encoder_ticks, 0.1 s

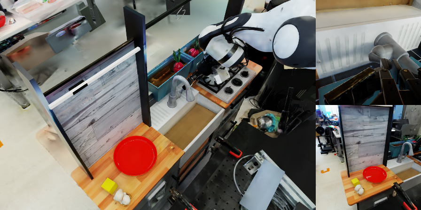R joints -42 63 12 -81 37 136 -68, 644 -281 102, 33 48 -81, -14 88 46, 12. Camera 219 348 916, 43 -44 -79, -72 -70 0
1569,2760,2187,1126,2471,3594,1278,12

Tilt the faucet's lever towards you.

1533,2739,2210,1057,2496,3628,1211,0
